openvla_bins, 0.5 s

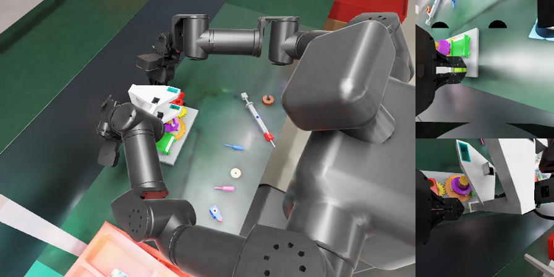R -198 -103 1025, -28 83 49, -85 -45 27, 0. L -238 -1 996, 14 16 98, -94 -28 18, 12. Camera 886, 0 -52 -85

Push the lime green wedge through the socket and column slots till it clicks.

125 137 132 128 128 128 0 128 128 128 128 128 128 0
